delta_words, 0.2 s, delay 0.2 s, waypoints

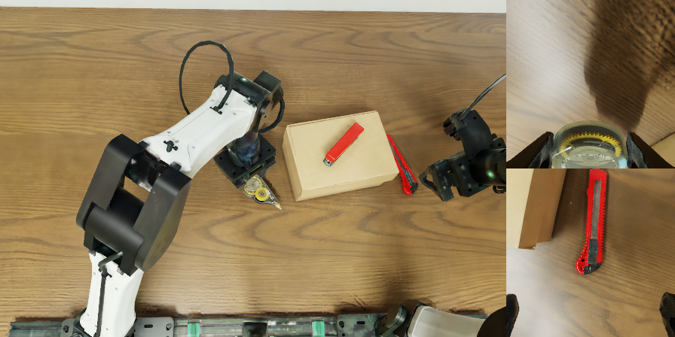R 377 642 227, -17 93 31, 89 1 45, 90. L 18 734 228, 12 96 -26, 80 6 60, 45. Camera 786, 3 94 33, 100 -3 0

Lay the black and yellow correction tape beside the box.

R right 0 tipaway 0 open 1 L right 3 up 20 away 10 tipaway 3 tipright 2 close 45
